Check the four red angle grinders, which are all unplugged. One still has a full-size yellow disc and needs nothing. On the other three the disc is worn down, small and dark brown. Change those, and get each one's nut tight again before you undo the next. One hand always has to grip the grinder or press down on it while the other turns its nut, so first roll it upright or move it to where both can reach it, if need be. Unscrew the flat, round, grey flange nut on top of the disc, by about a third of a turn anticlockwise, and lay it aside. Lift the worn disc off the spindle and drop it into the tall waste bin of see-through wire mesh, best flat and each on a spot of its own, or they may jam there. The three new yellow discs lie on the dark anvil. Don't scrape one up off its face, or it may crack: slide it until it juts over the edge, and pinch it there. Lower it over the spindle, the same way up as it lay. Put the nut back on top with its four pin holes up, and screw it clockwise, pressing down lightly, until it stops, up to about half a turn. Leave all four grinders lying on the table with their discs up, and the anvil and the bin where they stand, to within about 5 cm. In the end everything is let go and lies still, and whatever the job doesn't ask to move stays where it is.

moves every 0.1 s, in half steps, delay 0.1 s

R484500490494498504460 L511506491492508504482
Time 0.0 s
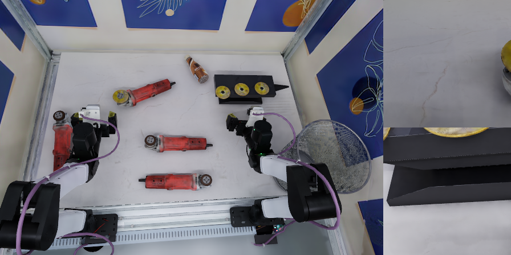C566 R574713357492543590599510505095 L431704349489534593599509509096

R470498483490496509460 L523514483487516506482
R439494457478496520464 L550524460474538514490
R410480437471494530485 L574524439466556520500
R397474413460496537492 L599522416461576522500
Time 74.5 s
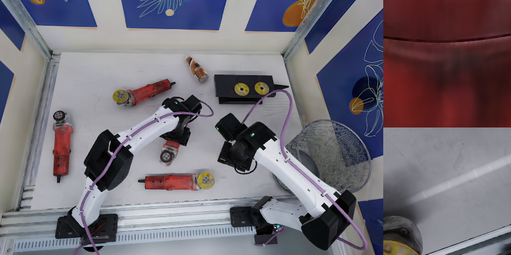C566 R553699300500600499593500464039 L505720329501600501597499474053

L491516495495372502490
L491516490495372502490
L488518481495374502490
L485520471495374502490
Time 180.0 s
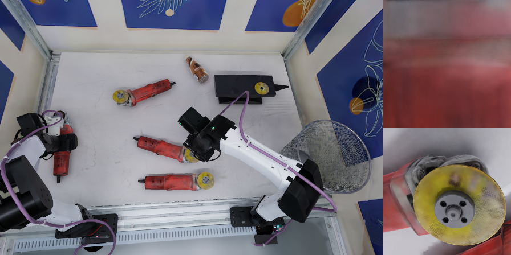C566 R523703313487599509578516439039 L395730327494593536599500515053

L501500496498498499460
L501502496498498499460
L501502498498500499460
L501498498
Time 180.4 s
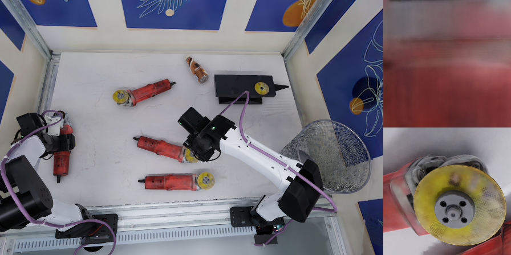C566 R523703313487599509578516439039 L395730327494593536599500515053

L501496498
L501486498
L501476498
L500460500
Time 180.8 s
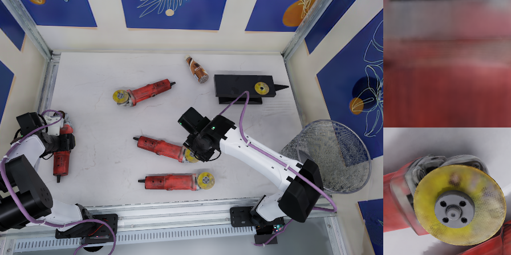C566 R523703313487599509578516439039 L395729326495594535599500515053

L499444502
L498432506
L494418511509500505490
L490416518514500507490
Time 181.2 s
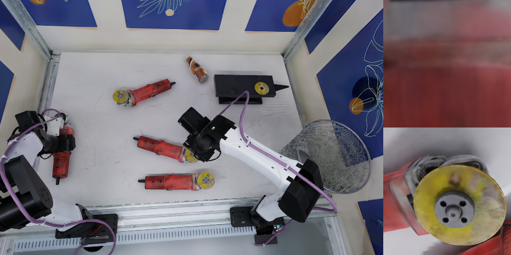C566 R523703313487599509578516439039 L397728323499596528599497515053

L484416526519500511490
L483426532523500512490
L483436532521500512490
L483442530521500512490
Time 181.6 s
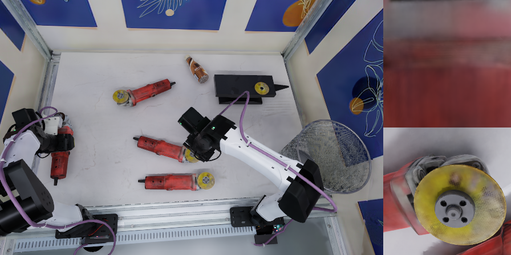C566 R523703313487599509578516439039 L398724322500597526599496516053

L483442532521500512490
L479442535523500512490
L479442537524500515490
L479446535523500512490
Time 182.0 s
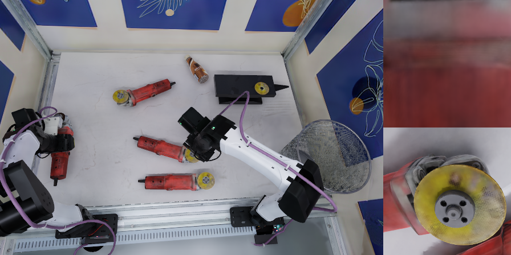C566 R523703313487599509578516439039 L398722323499596528599497515053

L484460528518500510490
L488480521513500506490
L491496514507500505490
L495500509
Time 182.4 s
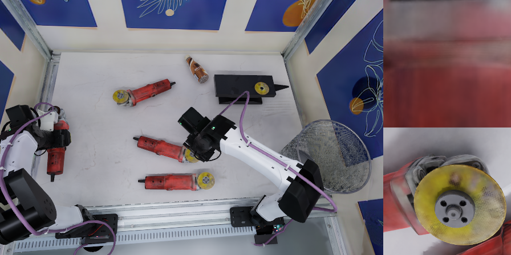C566 R523703313487599509578516439039 L396717325495594534599499515053

L496502505
L497504503
L499504502
L501504498
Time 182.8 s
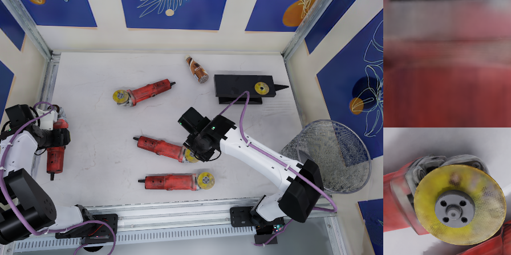C566 R523703313487599509578516439039 L395716327494593536599500515053

L501506496
L501506496
L501506496
L502506494
L502506494
L501506496
R508498501499500497500 L518506498498510499490
R518498502498500495500 L532504499498522499490
R538496500494498492500 L561498500498544499490
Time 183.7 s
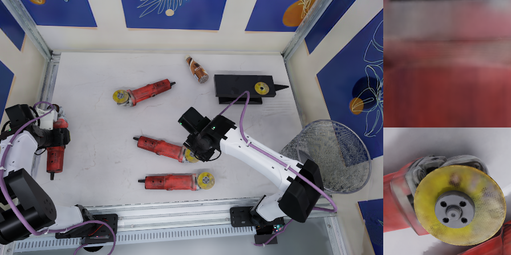C566 R523703313487599510578516439039 L396717327495593536599501513053

R558492499491496489500 L584490502498560499490
R575490492488496485500 L617474505499584497490
R583490486485494482500 L642462501498600495490
R582494482483492481500 L657454499494608492490
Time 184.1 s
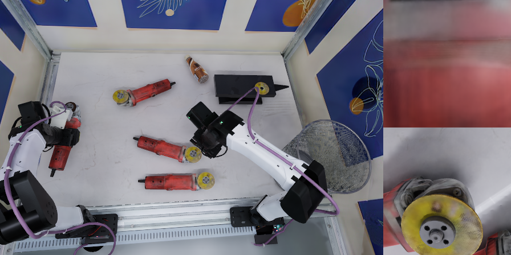C566 R532701316490599508578513438039 L410716330504593536598504479053

R584496478482490479500 L657446504494610492490
R569498477483490481500 L653450511498608493490
R555498477486492485500 L653466511496606492490
R536500476489494488500 L652490506488602492490
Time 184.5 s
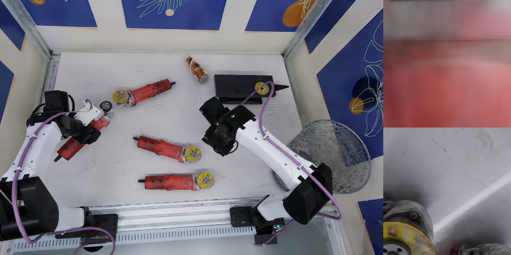C566 R540700316495600504579506439039 L430708334519593532577507436053

R524500479491494490500 L650508501482598492490
R517502481493496491500 L647510502481592493490
R516502484493498491500 L645504504484586492490
R515502486494500492500 L644500506484580492490
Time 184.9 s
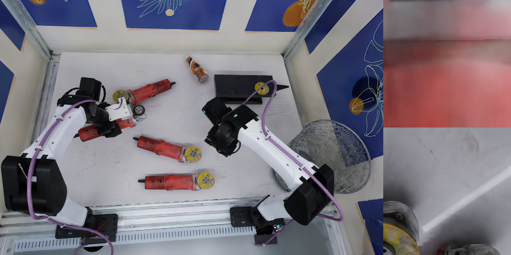C566 R542700315497600502581504441039 L456708341530594517532507405053

R513502486494500494500 L643498503482576492490
R511502487494500494500 L641502496479568493490
R508502490495500496500 L637504488476564496490
R506502494 L631514476473554497490
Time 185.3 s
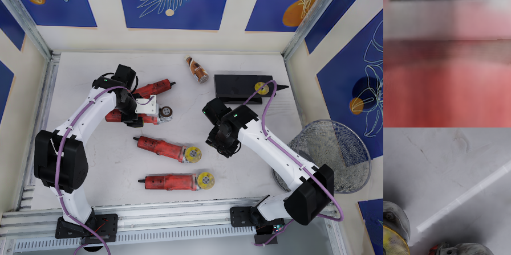C566 R544700314499600500581501441039 L476708348534594509500510401053

L623524469473546497490
L603540460471536498490
L590550455470530500490
L571556455470522500490
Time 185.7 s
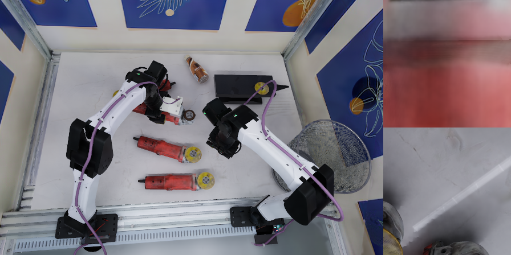C566 R544700313500600499581500441039 L499711352535594501475511404053

L559556457472516501490
L543546456474510502490
L535538459477508500490
L519538462477504498490
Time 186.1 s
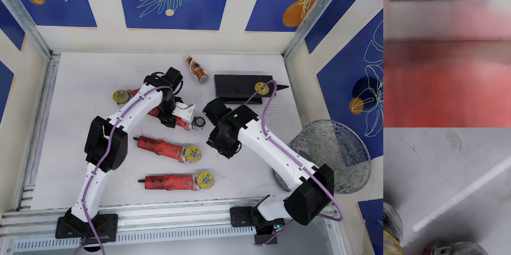C566 R545700313500600499581499441039 L508719351533594496468507406053

L507544467477502498490
L502550469479500499490
L501558466479500499490
L498562463477500500490
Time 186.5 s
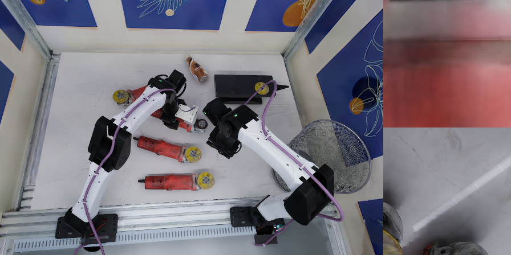C566 R545700313500600499581499441039 L510722351534594497467509406053

L494560462475500500490
L495552465477500500490
L496546463477500500490
L497540461477500500490
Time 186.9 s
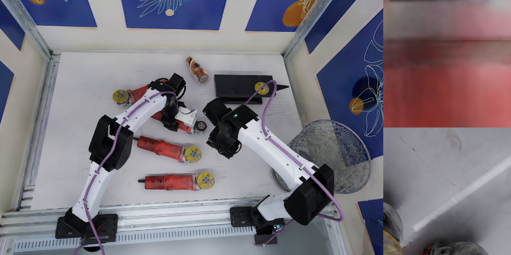C566 R545700313500600499581499441039 L510726351534594496467508406053

L495540460477500500490
L493538459475500500490
L493534459474500502490
L495530460475500500490
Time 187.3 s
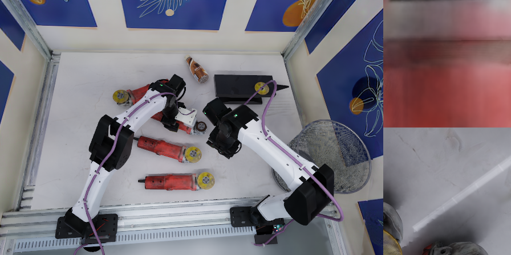C566 R545700313500600499581499441039 L510727351534594497467509406053

L495530458475500500490
L495528460475500500490
L494526462477500500490
L493518466480500502490
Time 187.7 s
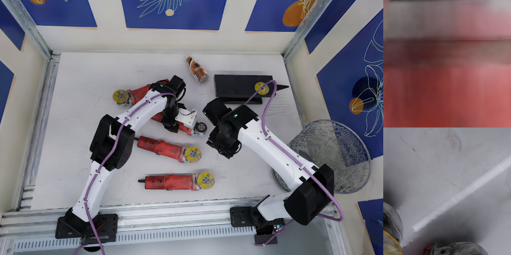C566 R545700313500600499581499441039 L510729350536593494467506406053

L493514470484500503490
L491514471485500506490
L493514472487500506490
L493512472487500506490
L492512474487500506490
L492512474487500506490
L492512474487500506490
L492512474488500504490
L491512476488500504490
L491512476488500504490
L491512476488500504490
L491510476488500504490
L491512476488500504490
L493512477490500505490
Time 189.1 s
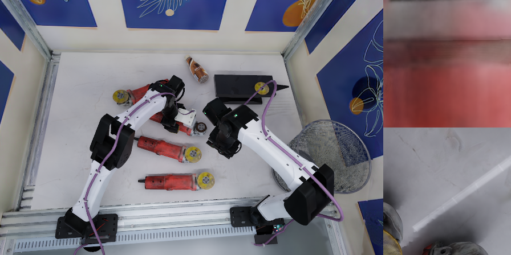C566 R545700313500600499581499441039 L510729350536593492467505406053

L493510478490500505490
L492510480490500505490
L492512480490500505490
L493510478490500505490
L492510480492500506490
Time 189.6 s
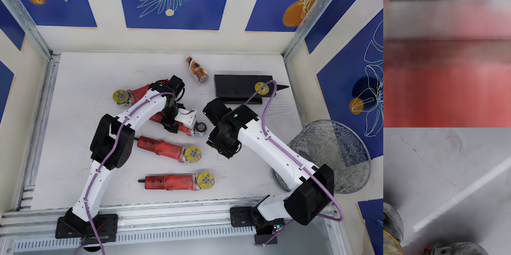C566 R544700313500600499581500441039 L510729350536593492467505406053

L492510480492500506490
L492512480492500506490
L492512480492500506490
L492510480492500506490
L492510480492500506490
L495508490495500502517
L500506500500500500517
L500506500500500500530
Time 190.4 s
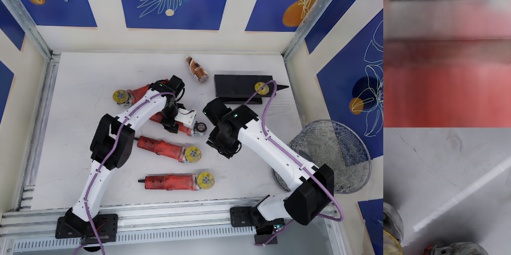C566 R544700313500600499581500441039 L510729349536593490468503405061

L501508515508502501515
L502508520513502500508
L503506528516502501500
L503506528516502501500
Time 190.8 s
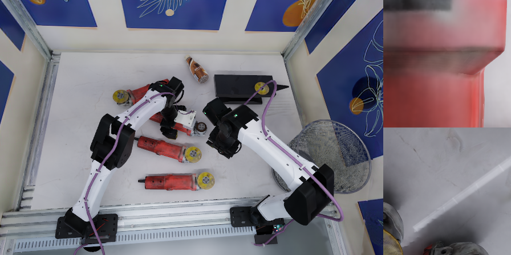C566 R544700313500600499581500441039 L510729346537592485468498405084

L503506528516502501500
L503502528517502500500
L503498528517502500500
L503484528520502498500
L503468528522502497500
L494446530523500495500
L485424531525500494500
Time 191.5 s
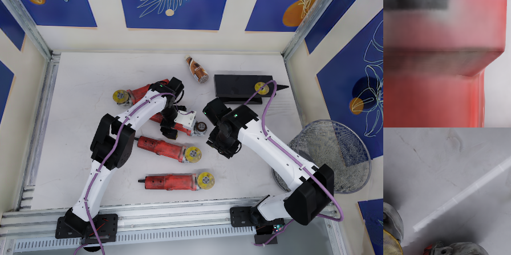C566 R544700313500600499581500441039 L510730346537592486468498405084

R490498516502500501500 L453410539522498491494
R481498531504500501500 L422402547521496488494
R461496571509500505500 L386406560515492482500
R441494609516502510500 L355416575512486477500
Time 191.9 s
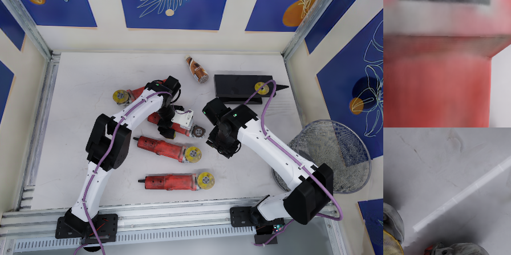C566 R543701315500600499581499441039 L503725345540590483469496405079

R429496636521502514500 L354426585514488471500
R428498640523502514500 L367432583520494467500
R441500615519500513500 L409434568526502469500
R454500590516500510500 L439440559528508474500
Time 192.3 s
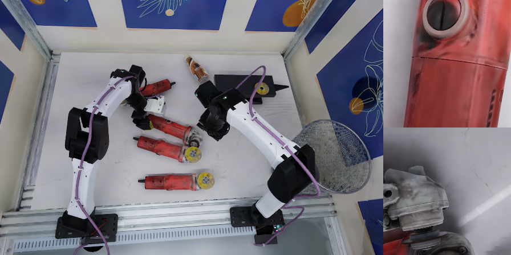C566 R535701332495600507579508440039 L482722352551584482479492403079

R473498554511498506500 L473448554532510481500
R479496535507498505500 L489458551531508490500
R486496523506498502500 L491472545527506495500
R487496519 L489476545527504497500
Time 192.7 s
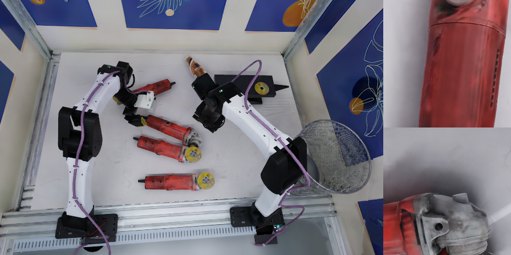C566 R532702339493599510579512440039 L478718353558580482476496403079

R489498519 L487478549528502499500
R487498519 L487478549528502499500
R490498516 L488480547525500500500
R494500511 L488484540523500502500
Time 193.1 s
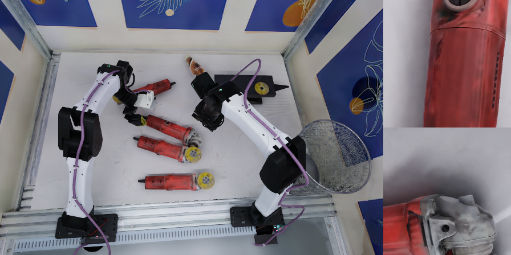C566 R531701341492599511579513441039 L478716355559579484474500404079

R498500506 L489490532516498501500
R499500502 L491494520512498502500
L495494513509500503500
L497494508506500502500
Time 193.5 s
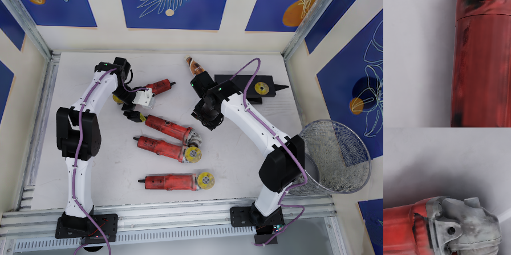C566 R530701341492599512579514441039 L477716358559580489474506404079

L499494502
L500492500
L501492498
L501492498
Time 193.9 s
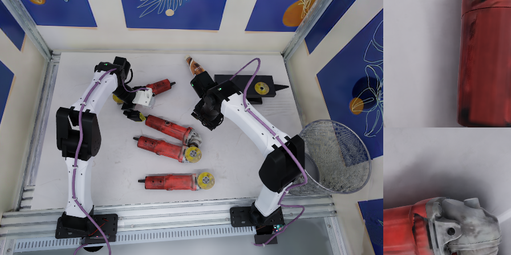C566 R530701341492599512579513441039 L477716359558581490474507404079

L501492498
L501492498
L501492498
L501492498
L501494498
L501494498
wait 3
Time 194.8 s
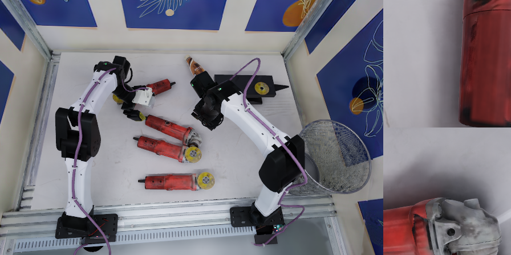C566 R530701341492599512579513441039 L477715359558581491474507404079

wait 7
L494492492506500500483
L488480487513500500483
L478466478532498500491
L469456481551496499500
